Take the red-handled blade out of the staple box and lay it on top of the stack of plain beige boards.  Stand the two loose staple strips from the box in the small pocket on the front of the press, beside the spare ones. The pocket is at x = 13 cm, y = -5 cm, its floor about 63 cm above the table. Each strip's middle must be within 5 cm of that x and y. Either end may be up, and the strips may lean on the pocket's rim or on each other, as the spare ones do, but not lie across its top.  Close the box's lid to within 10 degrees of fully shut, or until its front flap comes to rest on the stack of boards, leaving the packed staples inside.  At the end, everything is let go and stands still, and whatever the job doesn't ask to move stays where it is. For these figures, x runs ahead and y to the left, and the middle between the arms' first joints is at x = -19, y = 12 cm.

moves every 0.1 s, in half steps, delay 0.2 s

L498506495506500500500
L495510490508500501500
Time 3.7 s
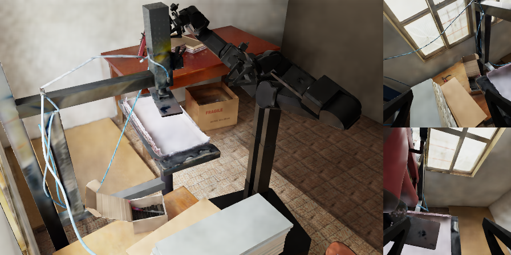C535 R459647664414539468456474586099e510662747 L531648530413539469481531593099e631656503

L490524481520502503500
L486532474529502502500
L485542467537502503494
L481542463539500504494
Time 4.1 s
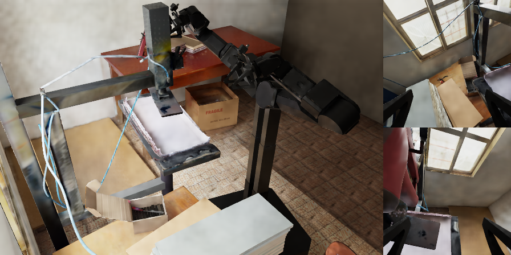C535 R459647664414539468456474586099e510662747 L529651528412540474482524596099e630661501

L479546465541502504493
L476546466541500504500
L476546466543500505500
L476546466542500503500
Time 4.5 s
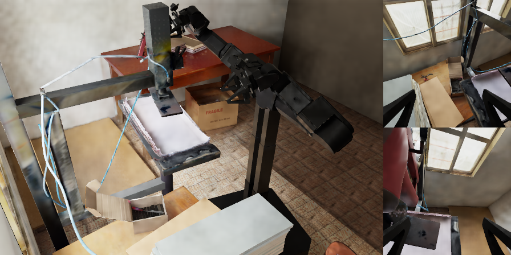C535 R459647664414539468456474586099e510662747 L526659523410541486484497599091e627675496

L476546466542498503495
L474544467541498504495
L472548471541498504495
L469552467542496503500
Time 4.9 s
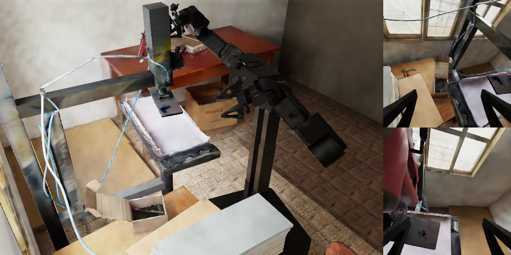C535 R459647664414539468456474586099e510662747 L521668517408540499485469594086e624690493

L467556469540496500500
L462556469540496500500e468574501
L458564470542496501494e457582501
L450560473541496504494
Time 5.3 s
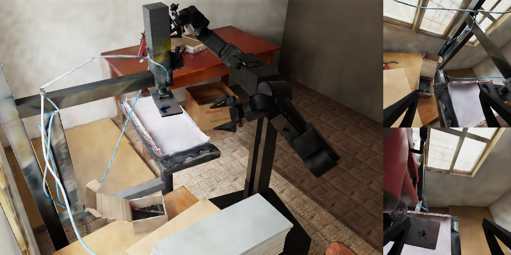C535 R459647664414539468456474586099e510662747 L515678513407537508485444582083e620702493

L439578469540494496492
L428588469539494493500e435578508
L417600472534494489493e422580510
L406608478530494488495
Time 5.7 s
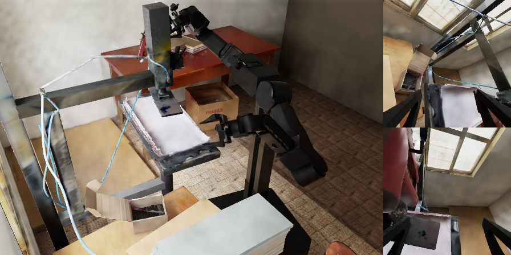C535 R459647664414539468456474586099e510662747 L504693508407534515482425563073e612716494

L406616483516498480493
L406610478506498479495
L405614486494502476492
L405618493486506476495
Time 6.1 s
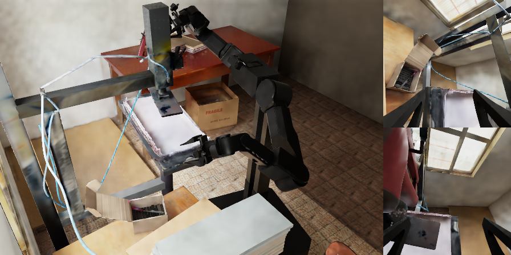C535 R459647664414539468456474586099e510662747 L486714505410540519474418551064e597727495

L418612498480510473494
L423604500477512475500
L436590500474516478494
L444586503475516480500
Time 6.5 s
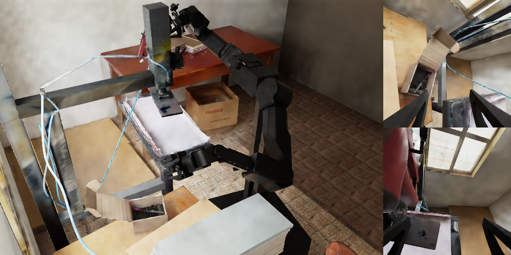C535 R459647664414539468456474586099e510662747 L469736505419556518466431564055e582727495

L453580500473516481495
L458576504475520482500
L461572507475520482495
L463572503474520484500
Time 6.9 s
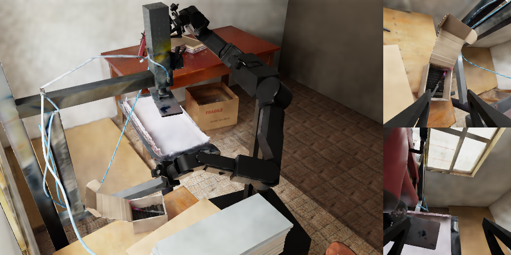C535 R459647664414539468456474586099e510662747 L458752508429568517470449581048e569725496

L467570509476522485495
L469572508476522483500
L470576512476524485495
L469580514478526485500
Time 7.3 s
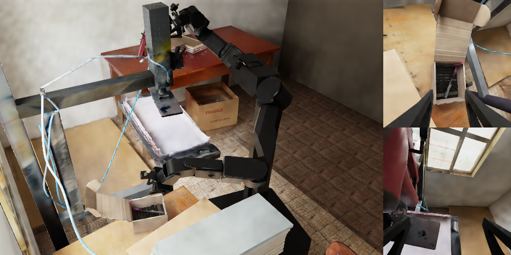C535 R459647664414539468456474586099e510662747 L451766512439578515482467593042e558725499

L473596526484526486494
L473606528486526486500
L479612533493520489494
L484610532499514491500
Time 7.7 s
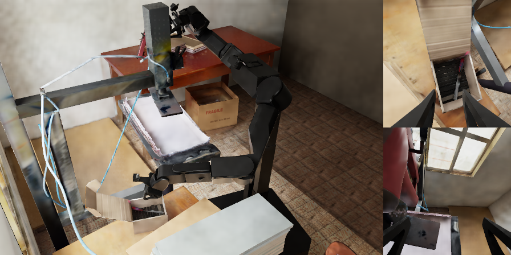C535 R459647664414539468456474586099e510662747 L446783519449584517502481598035e547726504

L493602525500508494500
L501600520500502494500
L510590521498502493500
L516586521496504492500
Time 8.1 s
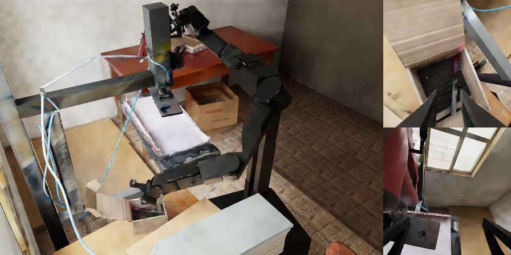C535 R459647664414539468456474586099e510662747 L441801529452584524514480597030e536730514

L516572521494506493500
L515560518492506493500
L513546516494508493500
L513538511493506495500
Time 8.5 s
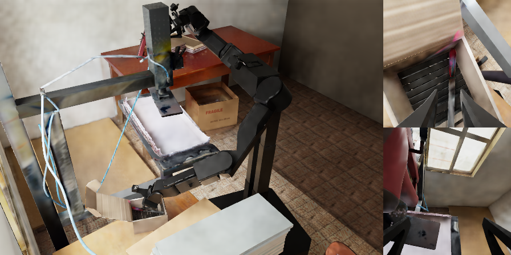C535 R459647664414539468456474586099e510662747 L442814535455586525518482597030e531734522

L511524500493502495500
L508514495
L507508492
L505508493
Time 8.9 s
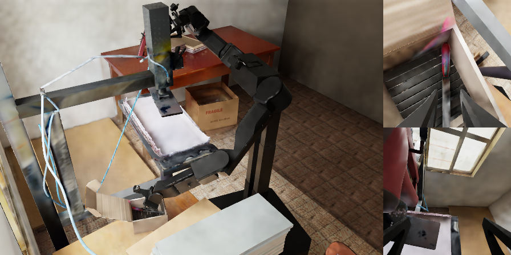C535 R459647664414539468456474586099e510662747 L443819538457587525522484596030e528735525

L504506495
L504506495
L503502497
hold
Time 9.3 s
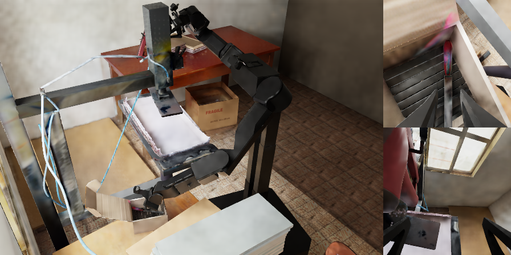C535 R459647664414539468456474586099e510662747 L443820538458587524522484596030e528735525

hold
hold
L506496502496506499500
L510492502492510497500
L503498510493506502500
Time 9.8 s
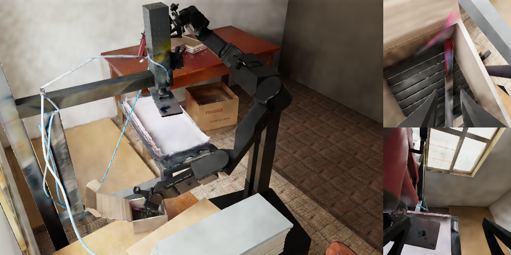C535 R459647664414539468456474586099e510662747 L444820537459588523522485596030e528735525

L501512503494498504500
L506524502497496503500
L505524504497496501500
L501516503
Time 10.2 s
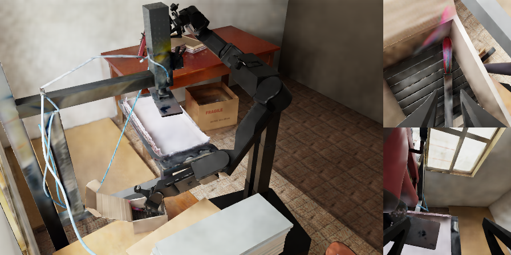C535 R459647664414539468456474586099e510662747 L445822538459589519523490597030e529736525

L497512503497496501500
L497516501
L499518502497496501500
L498518499
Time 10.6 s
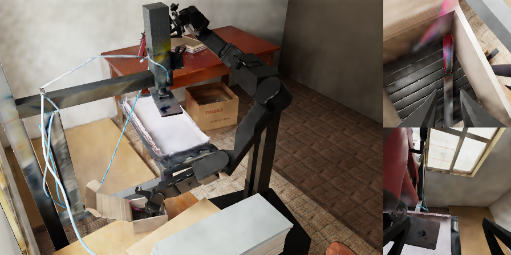C535 R459647664414539468456474586099e510662747 L444824538457589517521492597030e529737527

L497516501499498502500
L499512497498498499470
L501506496498498499470
L500500496500498500484
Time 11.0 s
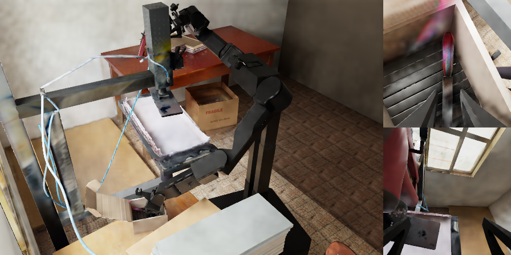C535 R459647664414539468456474586099e510662747 L444827539455588515520493598023e527738529

L501500498500500500490
L501500498500500500490
L501500496500498500490
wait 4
L503496497
L507492494500502500490
L508486490500506500490
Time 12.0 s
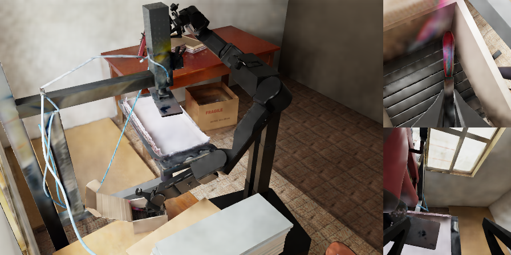C535 R459647664414539468456474586099e510662747 L444828539456588515520494598012e527738529

L505480487497508501490
L500474487497510503490
L496468492498514506490
L496462488497518508490
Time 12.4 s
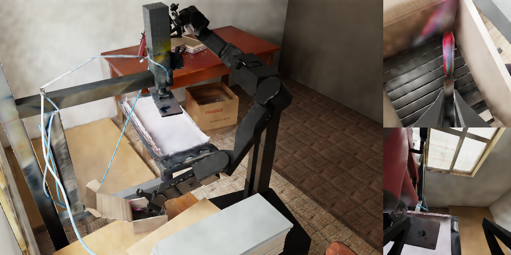C535 R459647664414539468456474586099e510662747 L446826537457589515521494598012e529738527

L499460480495520509490
L496450475498518510490
L495444479502516511490
L484434479505510515490
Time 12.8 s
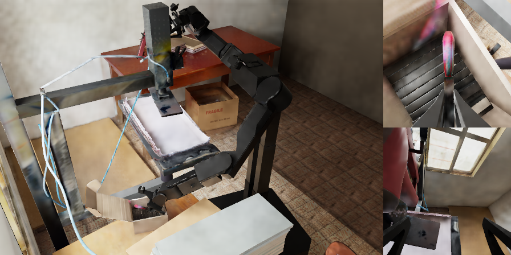C535 R459647664414539468456474586099e510662747 L448823536456588519532496595012e532736522

L479426477506506517490
L466432460497500520490
L457438442489494524490
L468456459490496516490
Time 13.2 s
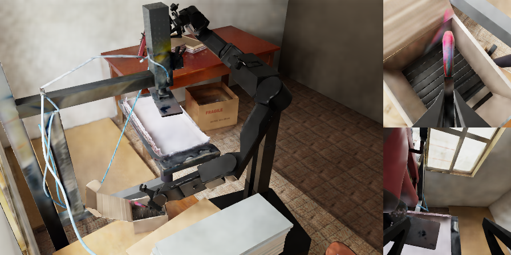C535 R459647664414539468456474586099e510662747 L447815531451584523537497593012e535733516

L474466454487496512490
L469468440479494516490
L473470452484496513490
L479476441479494510490
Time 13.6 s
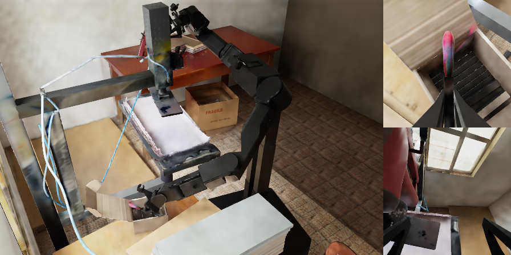C535 R459647664414539468456474586099e510662747 L442810522442580513533509594012e536730514

L482484421471492511490
L487486438479494510490
L486488439478494507490
L484490439472494507490
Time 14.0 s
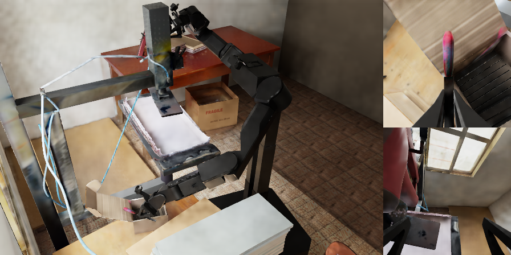C535 R459647664414539468456474586099e510662747 L439808513435576500529525593012e535729514

L488492446479494505490
L486496469480500503490
L483498477475502504490
L484500479478502502490
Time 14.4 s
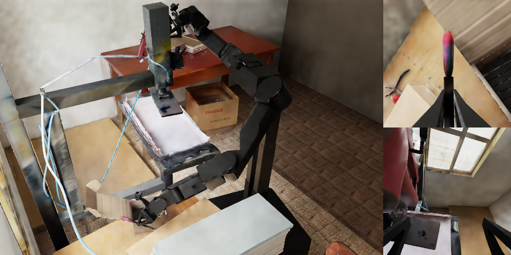C535 R459647664414539468456474586099e510662747 L438808501433573485524540588012e534728515

L488496487487502500490
L491494484485500499490
L488492481480502501490
L488496487481504499490
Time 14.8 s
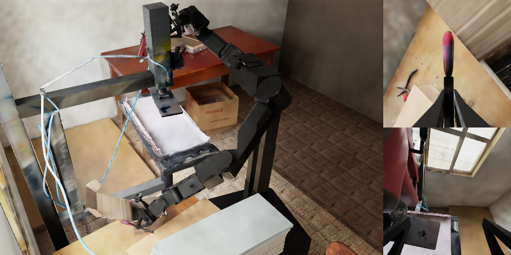C535 R459647664414539468456474586099e510662747 L438810498432570477525551582012e531729517

L487498489483502500490
L487496489478504501490
L488498485475506499490
L491498490485504499490
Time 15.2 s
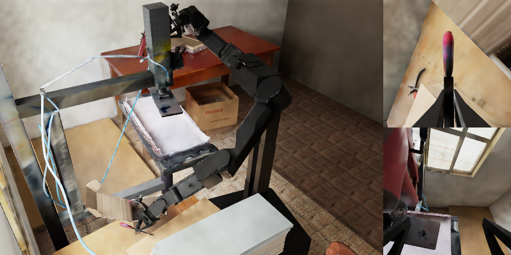C535 R459647664414539468456474586099e510662747 L437811495432566469526562574012e529730520

L493496495
L492492497
L492490497
L493490495
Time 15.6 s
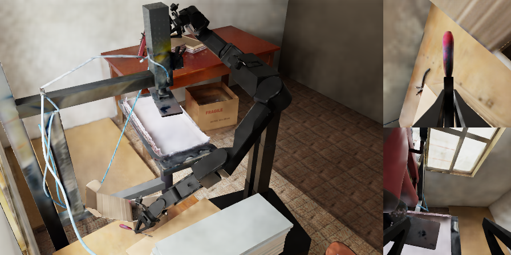C535 R459647664414539468456474586099e510662747 L437812494432564465528568568012e527730522

L492490497
L493490495
L494492498
L496494500
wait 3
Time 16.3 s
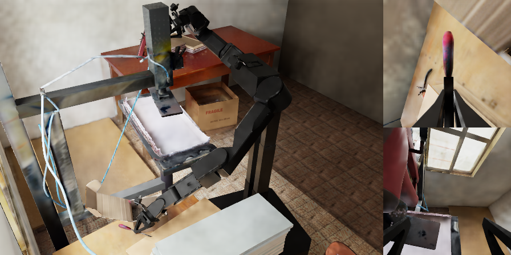C535 R459647664414539468456474586099e510662747 L436811493432563464528568568012e527730523

hold
L494504511498502499490
L489508517496506499490
L487512525492510499490
L488512521492510499490
L488508510489510502490
L487502500484512503490
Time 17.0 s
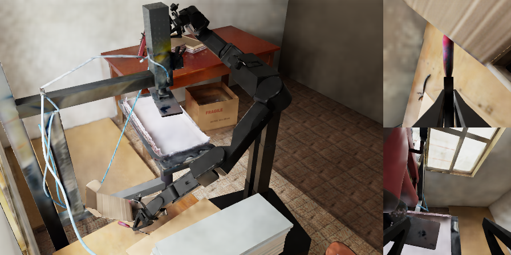C535 R459647664414539468456474586099e510662747 L433812498430563467531570564012e524730526

L492496493484512503490
L495490483485510505490
L498484476487512506490
L499484478488514504490
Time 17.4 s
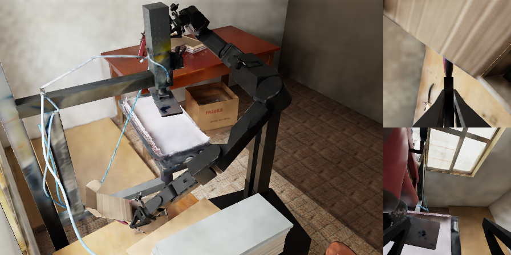C535 R459647664414539468456474586099e510662747 L430812501424558469535576555012e521731530

L499480480488518504490
L499478480485520505490
L499476478483522505490
L501478479484522503490
